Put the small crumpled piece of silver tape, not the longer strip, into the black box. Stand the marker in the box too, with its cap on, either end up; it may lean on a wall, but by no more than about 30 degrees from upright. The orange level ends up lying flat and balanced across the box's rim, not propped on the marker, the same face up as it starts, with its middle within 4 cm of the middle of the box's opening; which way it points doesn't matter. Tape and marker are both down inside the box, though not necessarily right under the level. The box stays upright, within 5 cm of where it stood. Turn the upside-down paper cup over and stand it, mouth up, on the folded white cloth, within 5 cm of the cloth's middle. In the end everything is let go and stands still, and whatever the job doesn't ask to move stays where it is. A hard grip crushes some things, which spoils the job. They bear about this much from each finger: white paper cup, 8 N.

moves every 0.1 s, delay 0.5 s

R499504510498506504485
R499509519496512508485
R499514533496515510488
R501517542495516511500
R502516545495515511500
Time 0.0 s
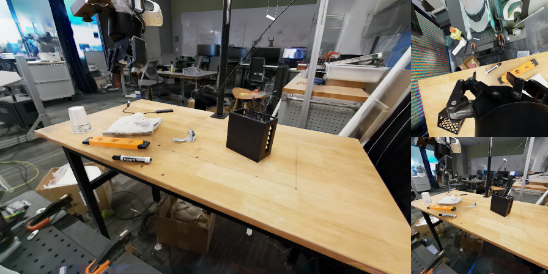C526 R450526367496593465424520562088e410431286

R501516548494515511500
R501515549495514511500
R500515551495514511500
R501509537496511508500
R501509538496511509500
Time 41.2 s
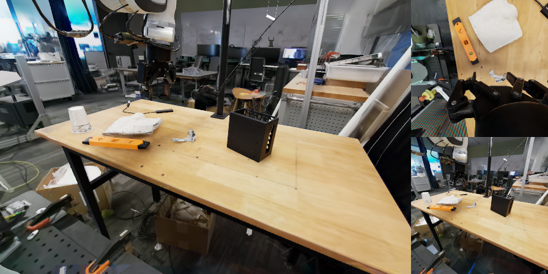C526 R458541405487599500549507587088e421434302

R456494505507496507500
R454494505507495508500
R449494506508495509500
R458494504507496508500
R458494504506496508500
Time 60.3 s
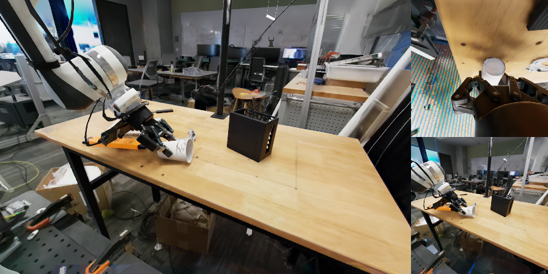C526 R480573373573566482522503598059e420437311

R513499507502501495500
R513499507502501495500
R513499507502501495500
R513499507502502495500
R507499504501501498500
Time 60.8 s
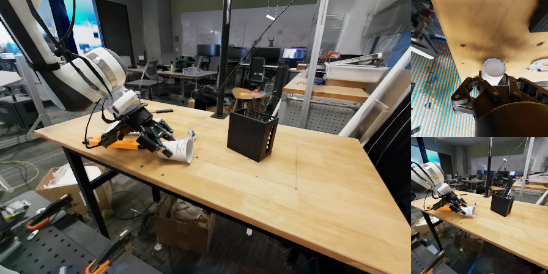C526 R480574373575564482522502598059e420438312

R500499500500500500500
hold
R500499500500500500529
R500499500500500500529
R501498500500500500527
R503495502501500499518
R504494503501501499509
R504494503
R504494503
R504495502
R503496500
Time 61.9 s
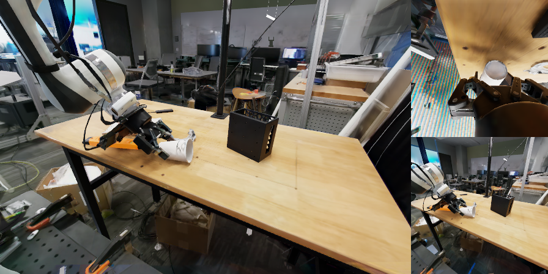C526 R479575372574564482521503598083e420438312

R502497499
R501497498
R500498499
R500498499
R499496499501500507500
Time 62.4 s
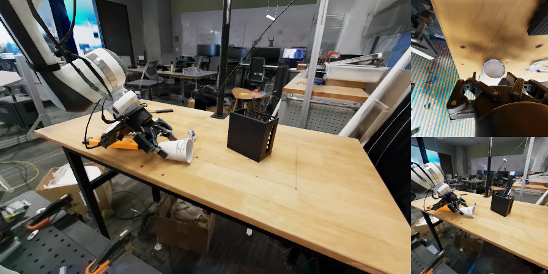C526 R480574373574564482521502598088e420438312

R499493498503500515500
R500491499505499522500
R502490499507499525500
R502490497508499526500
R500492496508499527500
R498494496508498526500
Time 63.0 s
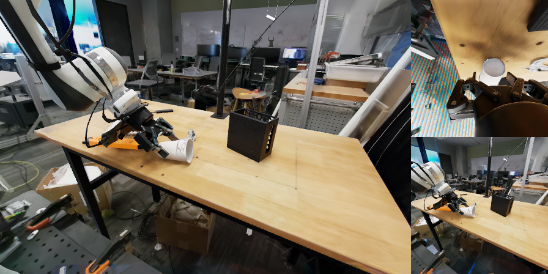C526 R480573373572566481523503597088e420437311

R497496497508498526500
R497498497508498525500
R498499497508498525500
R500500497508499524500
R501501498508499524500
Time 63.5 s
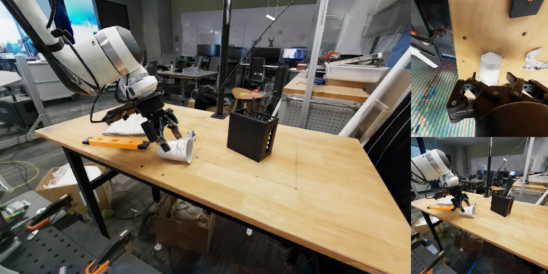C526 R480570374544589486524503597088e421434300

R503501500508499524500
R504501500506499524500
R505502499505499524500
R506504500504499525500
R506507500504499525500
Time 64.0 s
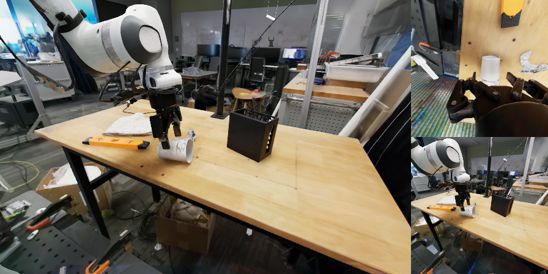C526 R478568373514599495523502597088e421433296

R507509501503499525500
R508511501503499525500
R508512501503499526500
R509512501501500519500
R510513501499500511500
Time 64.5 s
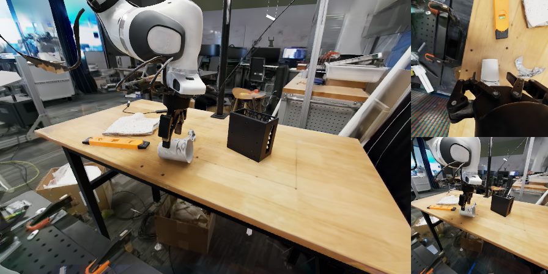C526 R477566373478597507522498598088e425434297

R507512500498500505500
R504509500497500503500
R502507499497500502500
R502506498497500502500
R503507498498501502500
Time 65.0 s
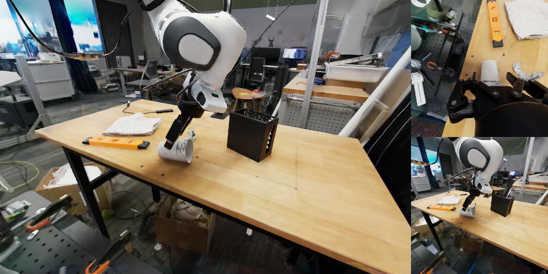C526 R477566373454588513522497598088e432437304

R503506498
R502504498
hold
hold
R499498501
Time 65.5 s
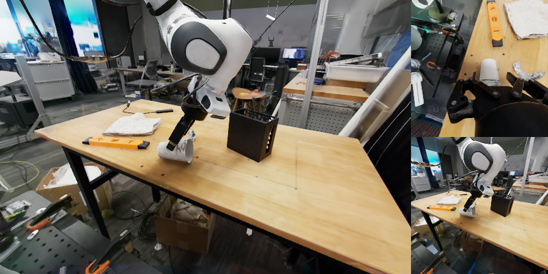C526 R478568374452587512521498598088e434439307

R499498501
R499498500
hold
hold
hold
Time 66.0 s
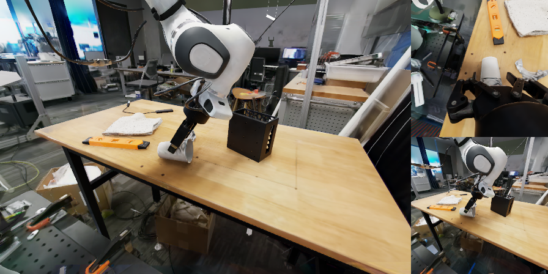C526 R479569373451586511522500598088e435439308

hold
hold
hold
hold
hold
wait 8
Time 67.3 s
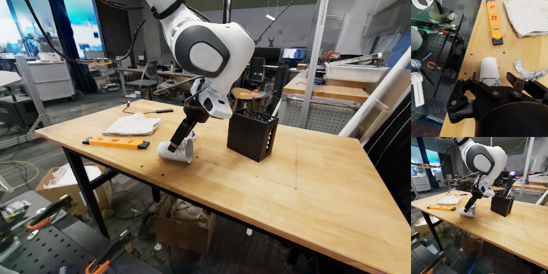C526 R479569373451586511522500598088e435439308

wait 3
R497506501
R492512503
R492516503
R495518504
R499516504
R503513504
R505511504500500498473
R505510504500500498473
R505509504500500498476
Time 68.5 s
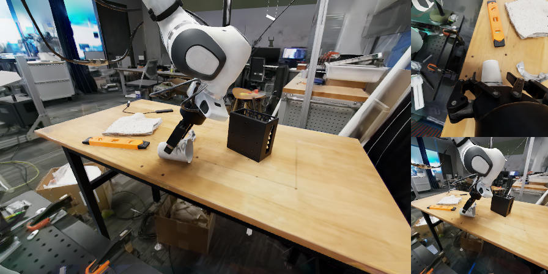C526 R476570373450586511522500598088e435439308

R505509504500500498485
R504508504500500499494
R503506503
R502503502
R503501502
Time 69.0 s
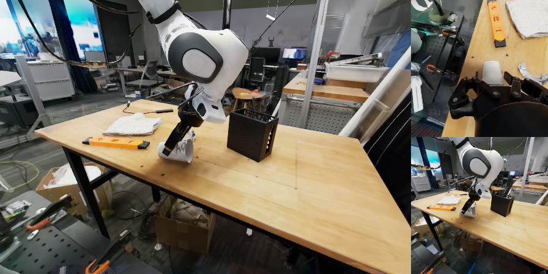C526 R475572373450586511523500597067e435439308

R503499502
R503498501
R502498500
hold
R506499497
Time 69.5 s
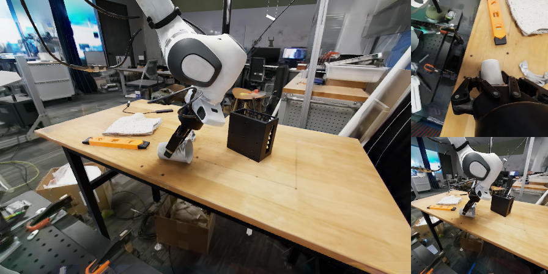C526 R475574374451587511523501597061e435440309

R512499495
R515499495
R516499494
R510499495
R505499495
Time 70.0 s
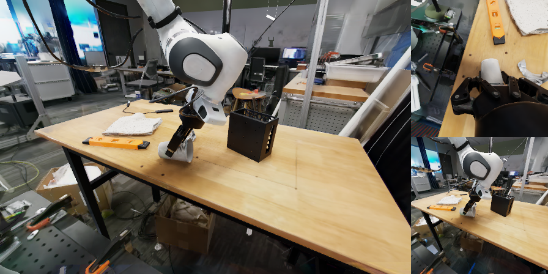C526 R476574374452587511523500597061e436440310

R501502496
R500506496
R500506496
R500506496
R500505496
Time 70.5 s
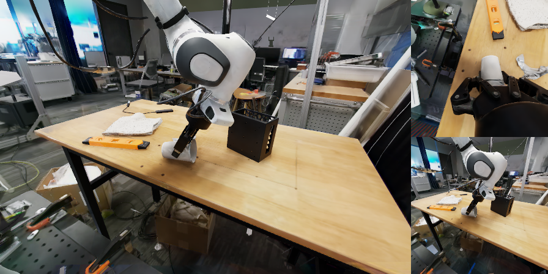C526 R482574374452587512523499597062e437441311

R500505496
R499490497498499497500
R498475498497498493500
R491463506496497485500
R482452515494497478500
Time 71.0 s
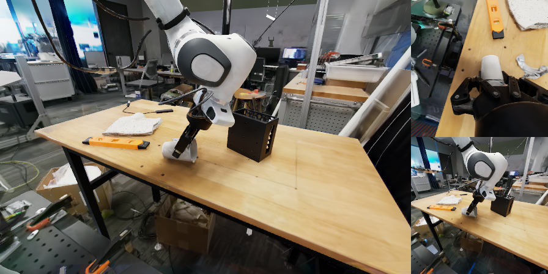C526 R482574374452587512523499597062e437441310

R471454524494498476500
R462462526495499476500
R463472522496500478500
R466482520497500478500
R469487520497500478500
R472489519498500480500
R471490522498499480500
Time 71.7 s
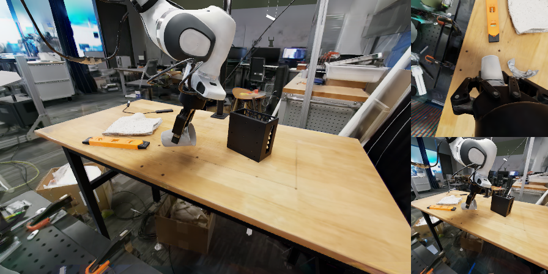C526 R478563383471595505517501599062e429437305

R471490524498499479500
R473491523499499480500
R472492526499499479500
R472492529499499478500
R476493529500500480500
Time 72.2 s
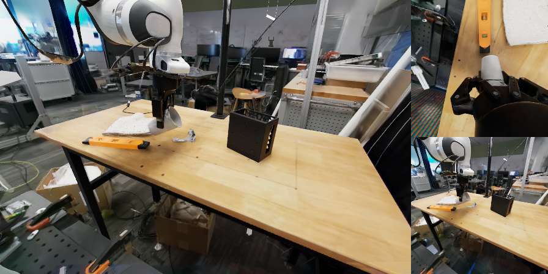C526 R467559392492600500514501599062e422434302

R475495533500500480500
R476496535499499479500
R479496532498500480500
R476495534499500479500
R476494537499499478500
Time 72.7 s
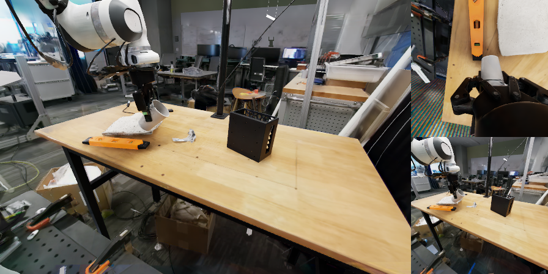C526 R454557403519598497511501599062e418435305

R478493535499499480500
R476493537500499479500
R476493539500499478500
R478492537501499479500
R479500535501499479500
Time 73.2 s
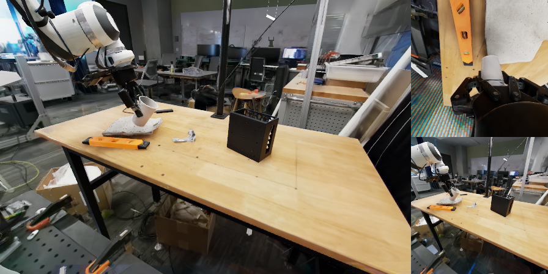C526 R445557413539592496508501600062e415437312

R482506532501499480500
R486509528502499481500
R491506523502500485500
R495505518503500488500
R499503514503500490500
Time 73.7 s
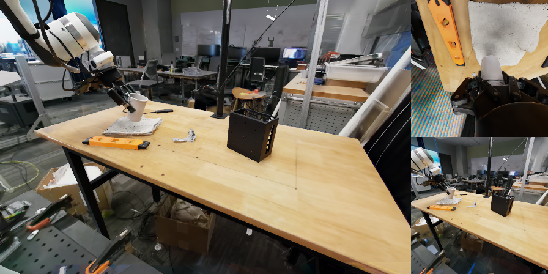C526 R435557424560580495505502600062e410444324

R500502511503500491500
R500501509503499492500
R500499509503499492500
R500498508503499493500
R500498507504499493500
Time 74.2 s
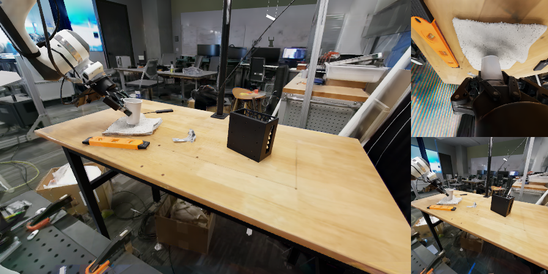C526 R429563431573568495504503600062e405452336

R500501507504499493500
R501501507504499494500
R501501507503500496500
R501498507503500496500
R501494507504499497500
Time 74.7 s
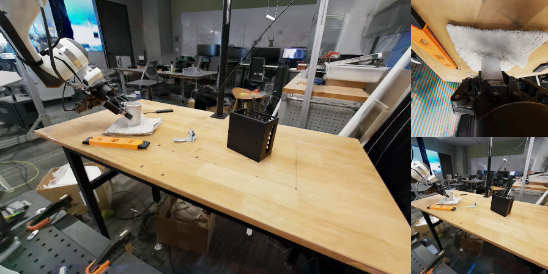C526 R429566432577564496503503600062e403456339

R501491507504499497500
R500490506504499497500
R500491505503499497500
R500493502
R500495500
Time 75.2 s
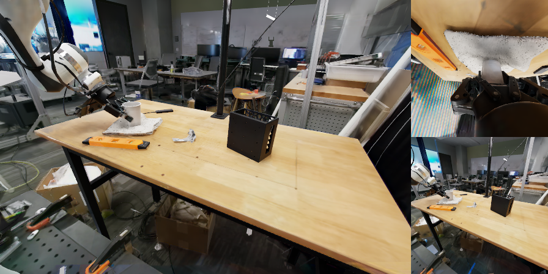C526 R429569432578562495503503600062e402457340

R500497498
R501497498
R501498498
R501498498
R500498498
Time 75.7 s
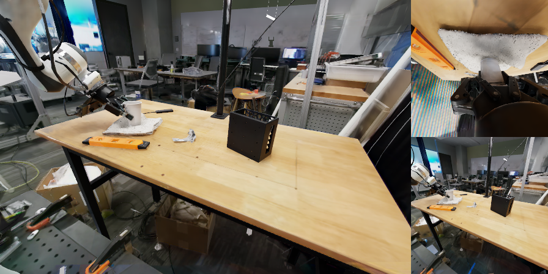C526 R429567434580560498502500600062e402457341

R500499498
hold
R500500498
R500501498
R500501498
hold
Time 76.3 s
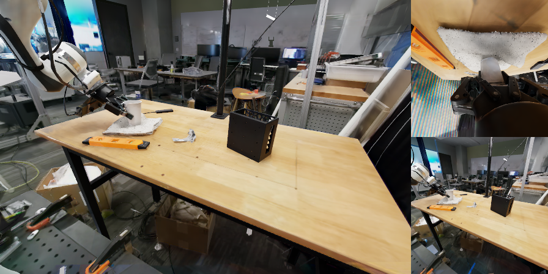C526 R429567434580560498503500600062e402457340

hold
hold
hold
hold
R499503501
R499507501
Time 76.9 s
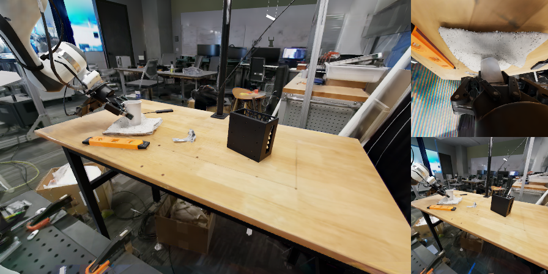C526 R429567433580560498503500600062e402457340

R499506501
R499506501
R499505502500500501526
R499505503501500501526
R499505503501500501524
R499505503501500501515
R499505503501500501507
R499505503
R499504502
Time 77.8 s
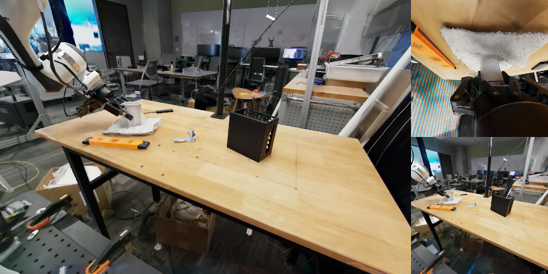C526 R430567432580560498503500600068e402457340

R500504502
R501503501
R501502501
R501501501
hold
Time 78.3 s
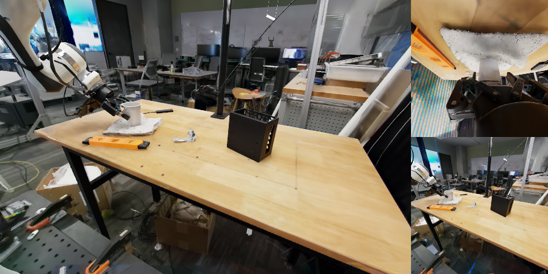C526 R429567433580560498502500600088e402457340

R490491502
R478482502
R466466501500501504500
R457451496499501507500
R465442481498503514500
